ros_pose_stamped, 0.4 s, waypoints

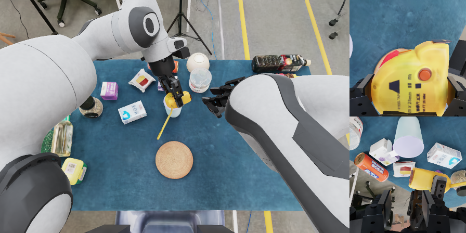R 483 -162 324, 44 50 -75, -76 66 0, 33. L 516 -56 232, -53 -31 -79, -67 -42 61, 67. Camera 215 -55 825, 38 0 -93, 0 -100 0
right_pose: {position: {x: 0.4832, y: -0.1623, z: 0.3243}, orientation: {x: -0.389, y: 0.851, z: 0.145, w: 0.322}}
right_gripper: {position: 0.0327}
left_pose: {position: {x: 0.5163, y: -0.0562, z: 0.2317}, orientation: {x: 0.826, y: -0.462, z: -0.163, w: 0.278}}
left_gripper: {position: 0.0671}

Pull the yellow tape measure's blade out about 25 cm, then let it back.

right_pose: {position: {x: 0.4963, y: -0.1507, z: 0.2997}, orientation: {x: -0.349, y: 0.855, z: 0.146, w: 0.354}}
left_pose: {position: {x: 0.5018, y: -0.0792, z: 0.2474}, orientation: {x: 0.852, y: -0.357, z: -0.150, w: 0.352}}
left_gripper: {position: 0.0270}
